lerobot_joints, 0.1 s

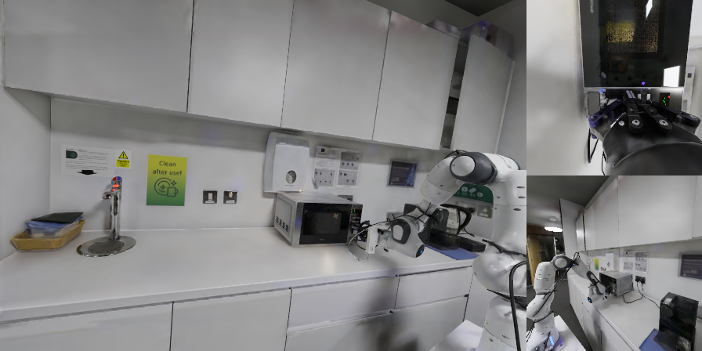R joints -27 12 10 -140 158 119 -81, 647 -127 122, 100 3 -2, 2 -1 100, 1. Camera -119 958 480, 86 -50 -9, -49 -87 10
{"j1.pos": -27.2, "j2.pos": 11.7, "j3.pos": 9.9, "j4.pos": -139.7, "j5.pos": 158.4, "j6.pos": 118.8, "j7.pos": -80.9, "grip.pos": 1}

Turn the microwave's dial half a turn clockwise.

{"j1.pos": -27.5, "j2.pos": 8.8, "j3.pos": 9.6, "j4.pos": -144.3, "j5.pos": 160.2, "j6.pos": 118.4, "j7.pos": -81.9, "grip.pos": 46}
